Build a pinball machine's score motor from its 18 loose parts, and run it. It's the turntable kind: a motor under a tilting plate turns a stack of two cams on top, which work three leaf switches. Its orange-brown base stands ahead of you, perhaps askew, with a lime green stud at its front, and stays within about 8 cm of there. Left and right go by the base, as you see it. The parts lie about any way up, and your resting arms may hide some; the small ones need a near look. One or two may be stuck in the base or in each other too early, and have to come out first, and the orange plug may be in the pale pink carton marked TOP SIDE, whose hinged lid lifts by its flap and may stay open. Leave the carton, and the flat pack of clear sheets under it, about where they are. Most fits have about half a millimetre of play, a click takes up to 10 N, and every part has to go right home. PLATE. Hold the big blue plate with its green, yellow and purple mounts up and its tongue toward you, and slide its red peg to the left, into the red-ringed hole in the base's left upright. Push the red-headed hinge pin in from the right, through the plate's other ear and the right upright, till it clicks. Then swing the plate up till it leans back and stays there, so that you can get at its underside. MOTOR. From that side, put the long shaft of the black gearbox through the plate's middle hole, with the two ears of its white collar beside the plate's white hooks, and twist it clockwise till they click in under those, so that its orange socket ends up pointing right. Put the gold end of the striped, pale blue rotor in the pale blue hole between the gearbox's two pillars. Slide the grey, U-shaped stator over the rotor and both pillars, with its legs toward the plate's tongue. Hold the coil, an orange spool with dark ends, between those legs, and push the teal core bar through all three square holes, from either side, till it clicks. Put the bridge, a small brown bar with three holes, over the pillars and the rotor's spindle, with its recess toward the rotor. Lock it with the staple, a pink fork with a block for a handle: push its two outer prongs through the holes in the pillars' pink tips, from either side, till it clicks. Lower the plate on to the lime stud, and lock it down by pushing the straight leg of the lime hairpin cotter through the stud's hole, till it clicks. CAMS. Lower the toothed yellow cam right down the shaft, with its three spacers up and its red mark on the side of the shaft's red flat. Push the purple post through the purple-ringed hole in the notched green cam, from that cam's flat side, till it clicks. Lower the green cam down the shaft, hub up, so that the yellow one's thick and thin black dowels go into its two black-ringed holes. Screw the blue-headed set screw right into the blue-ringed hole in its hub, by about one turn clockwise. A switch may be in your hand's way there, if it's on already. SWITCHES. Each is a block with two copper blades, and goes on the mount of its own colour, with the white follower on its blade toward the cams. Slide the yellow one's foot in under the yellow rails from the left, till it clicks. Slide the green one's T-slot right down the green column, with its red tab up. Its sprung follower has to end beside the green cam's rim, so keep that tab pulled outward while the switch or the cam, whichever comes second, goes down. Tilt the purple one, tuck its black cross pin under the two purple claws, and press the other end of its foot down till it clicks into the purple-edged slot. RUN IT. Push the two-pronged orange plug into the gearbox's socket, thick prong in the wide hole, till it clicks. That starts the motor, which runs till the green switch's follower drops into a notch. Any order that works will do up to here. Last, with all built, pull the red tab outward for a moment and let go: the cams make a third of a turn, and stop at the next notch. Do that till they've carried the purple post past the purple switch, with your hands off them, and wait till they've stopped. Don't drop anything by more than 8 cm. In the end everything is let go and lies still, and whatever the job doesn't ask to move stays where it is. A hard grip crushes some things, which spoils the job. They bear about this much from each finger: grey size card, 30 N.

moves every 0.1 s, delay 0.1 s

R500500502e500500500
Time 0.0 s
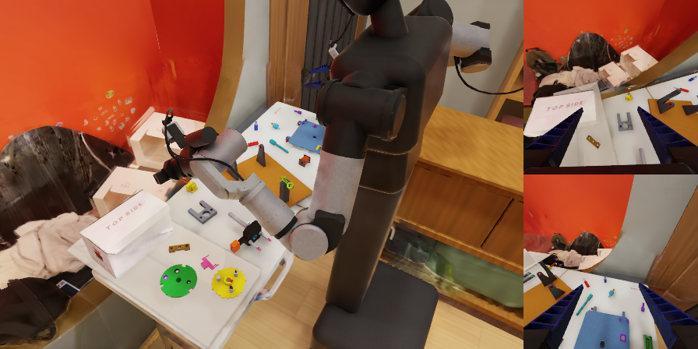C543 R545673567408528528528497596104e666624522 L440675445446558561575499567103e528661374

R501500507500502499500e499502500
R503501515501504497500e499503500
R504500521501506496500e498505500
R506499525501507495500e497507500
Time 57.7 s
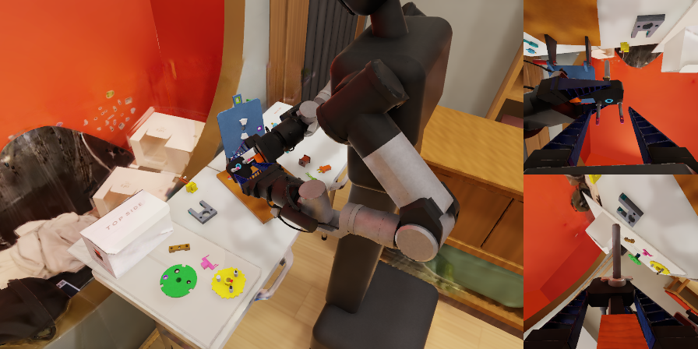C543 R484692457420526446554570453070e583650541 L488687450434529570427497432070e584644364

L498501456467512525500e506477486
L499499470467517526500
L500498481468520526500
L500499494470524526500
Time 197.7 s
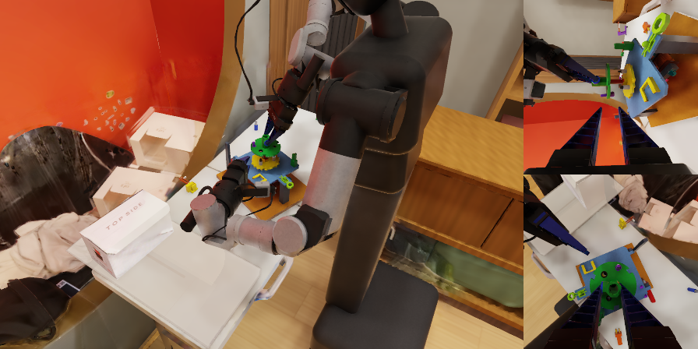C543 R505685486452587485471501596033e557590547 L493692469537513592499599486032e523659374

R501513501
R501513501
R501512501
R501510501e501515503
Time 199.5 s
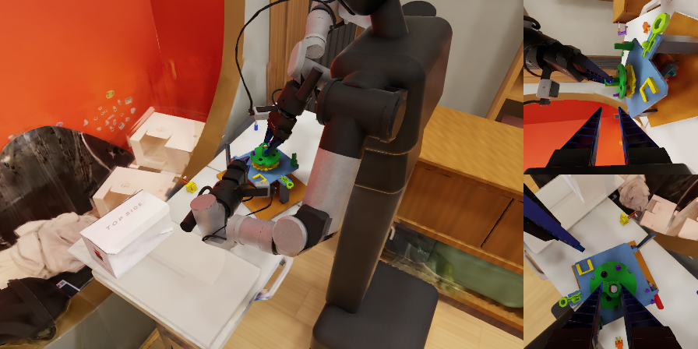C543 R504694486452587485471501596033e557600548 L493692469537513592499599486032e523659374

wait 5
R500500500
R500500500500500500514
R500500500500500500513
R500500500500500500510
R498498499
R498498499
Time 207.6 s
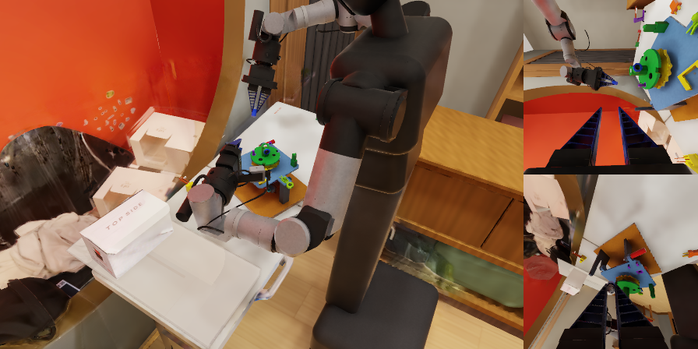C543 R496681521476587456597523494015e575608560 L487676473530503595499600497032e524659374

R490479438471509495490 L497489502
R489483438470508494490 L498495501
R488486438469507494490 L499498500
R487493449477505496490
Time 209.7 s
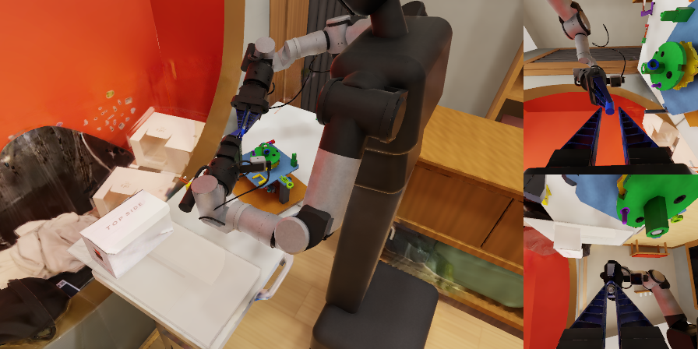C543 R488672479473549417595501470015e568627551 L487672479529500596499600500032e524660376

L501501502500500500467
L501500501500500500467
L501500501500500500482
L501501501500500500485
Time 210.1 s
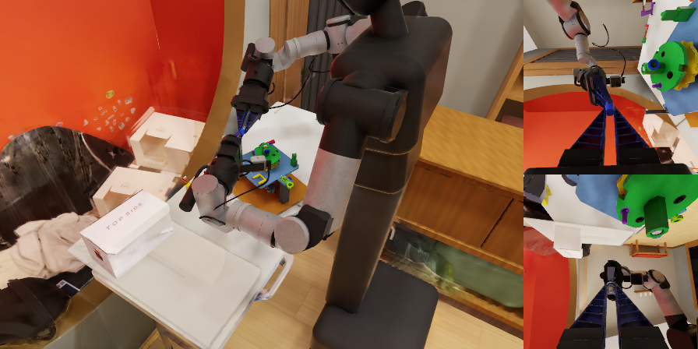C543 R488672479473549417595501470015e568627551 L487672479529500596499600500015e524660376

L501501501500500500485
L501500500500500500485
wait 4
R500500499500500500514
R500500499500500500509
R500500500500500500506
hold
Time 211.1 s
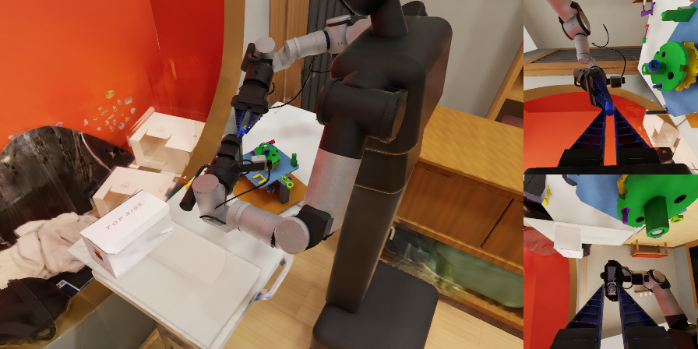C543 R488672479473549417595501470024e568627551 L488672479529500596499600500015e524660376

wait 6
R501498504 L498501496
R503495509 L497501493
R505490518500501499500 L499501487500499494490
R507486523 L501502484500497488490
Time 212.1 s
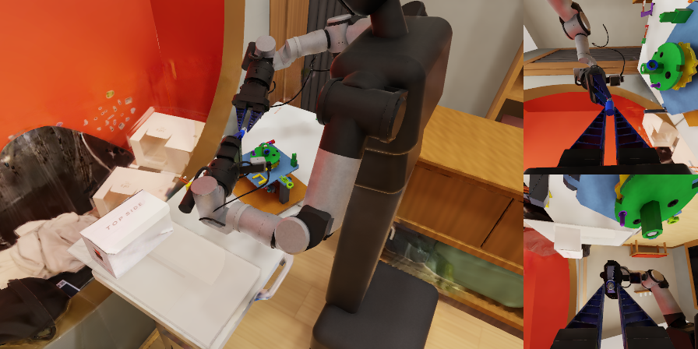C543 R489671481474549417595500470024e570626552 L487672477529499596501600500015e525660375

R514493522496508494500 L509507486499494474490
R521500519493514489500 L517508491499492462490
R533514513490520483500 L523509494499491458490
R537520508488524480500 L522508495499491458490
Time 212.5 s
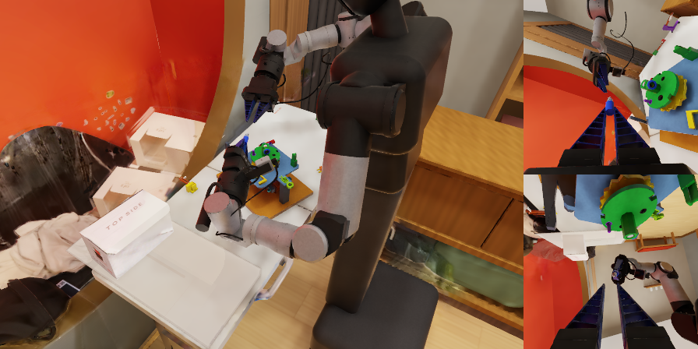C543 R495670490467547418589486456024e581625558 L491674472518491598543590501015e535660370

R538524503488522480500 L522509495499491458490
R533520502489520482500 L523509495499491459490
R524514501492514487500 L523515496499491459490
R517510501495509492500 L522521498499491458490
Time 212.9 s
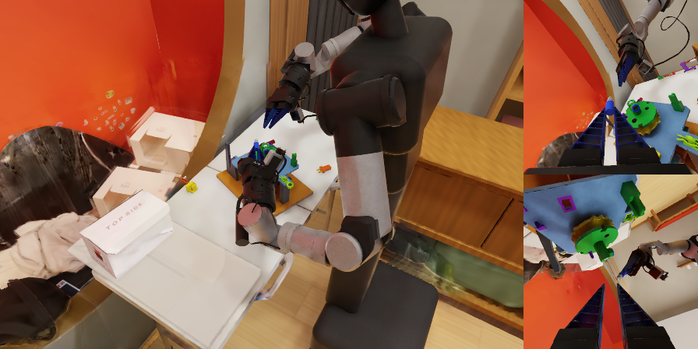C543 R508678492454545423564457436024e601625563 L500678470497488599587548509015e552657364

R507503500498505496500 L521526499499491459490
R503502500 L520527500499491461490
Re502503499 L516523503500493468490
L512517506500495476490e496493491
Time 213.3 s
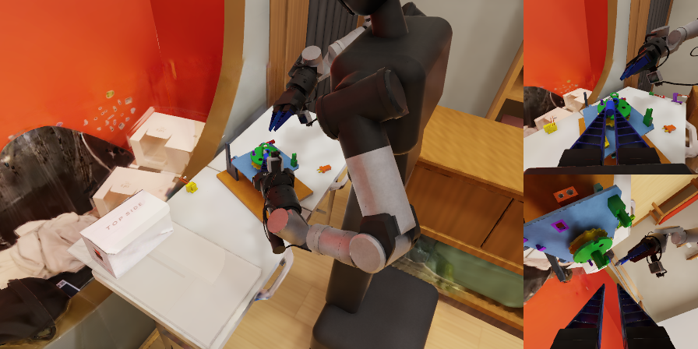C543 R511680492452545425557451434024e605624563 L507689469479497598598493521015e562653361

R499498500 L505509509500497486490e487496491
L504505510499500494490
L501500507
L501499503
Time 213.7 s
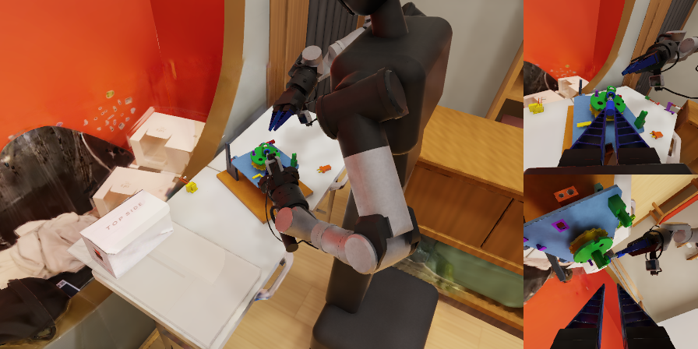C543 R511679492452545425557451434024e605625563 L510693472474502597594475525015e561652359

hold
hold
hold
hold
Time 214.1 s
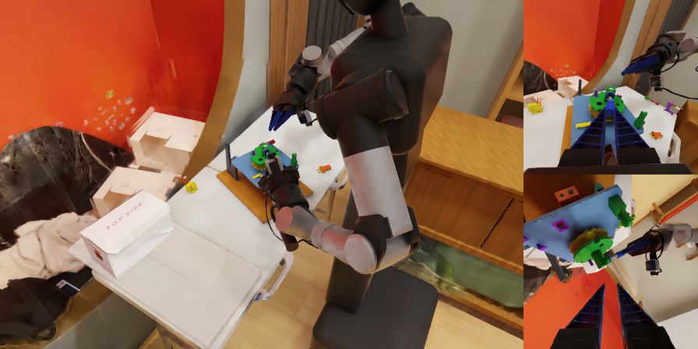C543 R511679492452545425557451434024e605625563 L510692472474502597593475525015e560652359

L499500502501500496490
L499501503503500492490
L499501505503500490490
L499501506503500488490e479500495
L498499507503500488490e477499495
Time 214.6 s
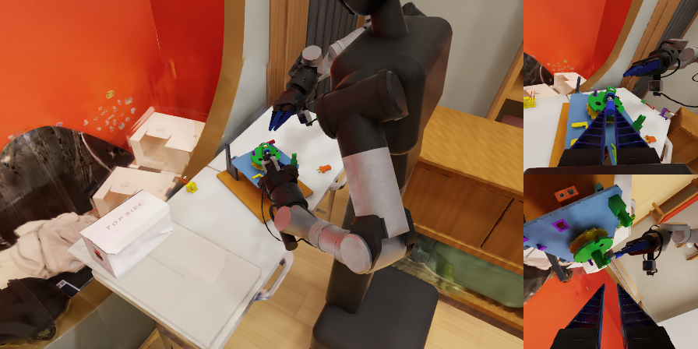C543 R511679492452545425557451434024e605625563 L509692474474502597589463525015e558653359

L500501508503501489490
L500500505503501492490
L499501504501501496490
L499500505501500497490
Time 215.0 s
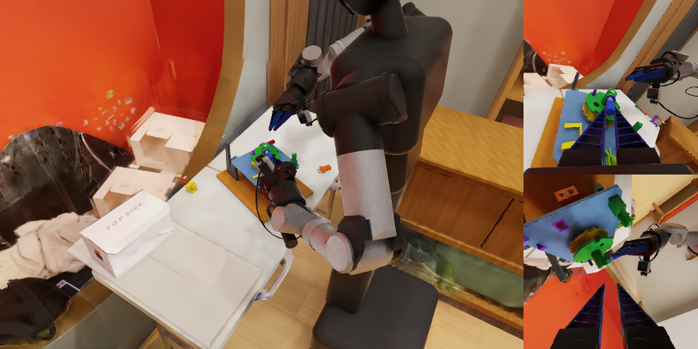C543 R511679492452545425557451434024e605625563 L509692476475501597584450522015e552653358

L499500505
L499500503
Le495500499
Le495499499
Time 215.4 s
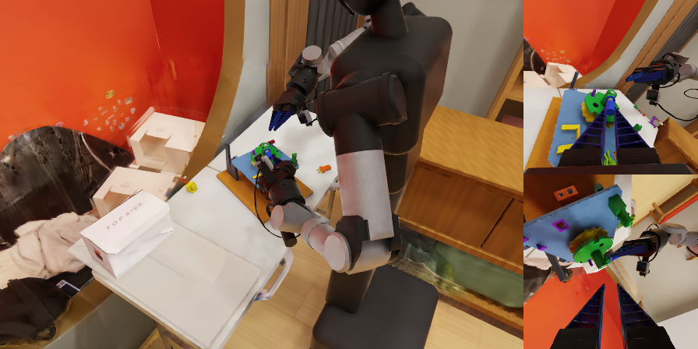C543 R511679492452545425557451434024e605625563 L509692477475501597582448522015e551653359

hold
hold
hold
L499500501497500510490
L499500501495500519490
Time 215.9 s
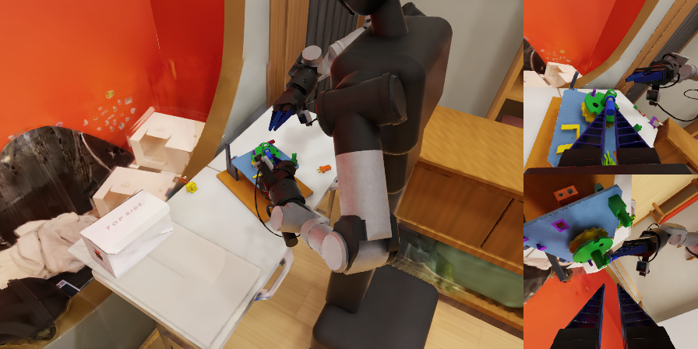C543 R511679492452545425557451434024e605625563 L509692477475501597584450522015e551653359

L498500501492500529490
L498500501490500537490
L498500501490499538490
L498500501490499538490
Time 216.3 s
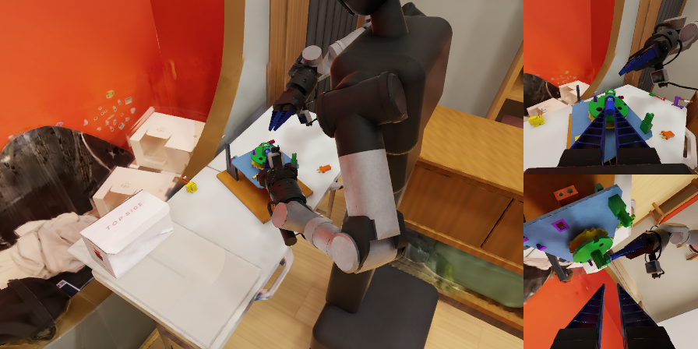C543 R511679492452545425557451434024e605625563 L509693477476502597597496524015e556654360

L498500501490499539490
L498500501490500539490
L498500501490500538490
L498500500490500538490
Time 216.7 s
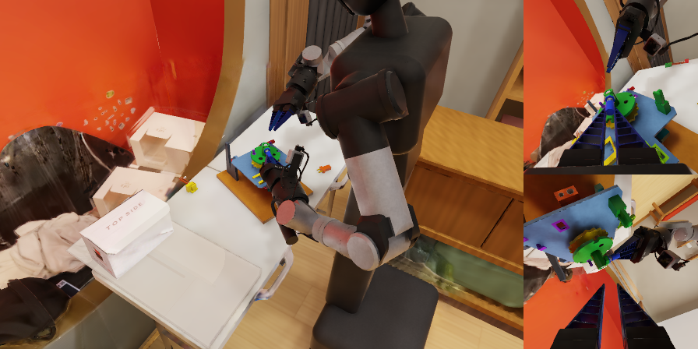C543 R511679492452545425557451434024e605625563 L509693478475502597582554520015e564656365

L499500500490499539490
L499500500490499539490
L498500500490500538490e510503512
L498500500490500538490e505503509
